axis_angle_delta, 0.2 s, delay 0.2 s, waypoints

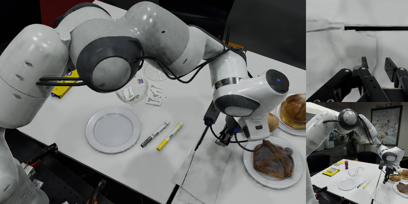R 544 -314 58, -4 26 -96, 99 13 0, 34. Camera -74 -500 1023, 49 37 -79, 60 -80 0

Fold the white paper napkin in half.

position: 0.2 0.4 -1.6; rotation: -0.04 -0.75 0.67 0.3; gripper: 3.5
